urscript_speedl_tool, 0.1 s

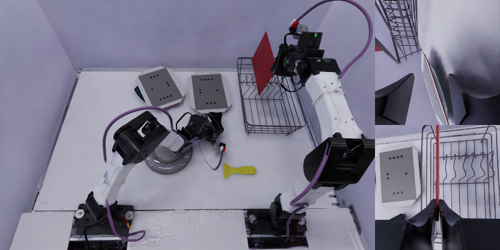R 322 572 596, -6 57 82, 99 14 -2, 3. L 142 818 529, 82 34 46, -30 94 -16, 50. Camera 855, 1 85 52, 100 -1 0

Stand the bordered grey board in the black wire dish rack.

speedl(in_tool([-0.019, 0.003, 0.012, 0.00, 0.00, 0.00]), a=5) # right
rq_move(255) # right
speedl(in_tool([0.007, -0.003, 0.004, 0.04, 0.04, 0.03]), a=5) # left
rq_move(112) # left
